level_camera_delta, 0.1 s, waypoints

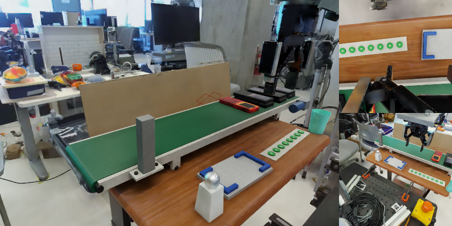R 239 126 457, 0 100 0, -82 0 -58, 80. Camera 295, 1 37 93, 100 -2 0

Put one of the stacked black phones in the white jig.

R520500600500499500499
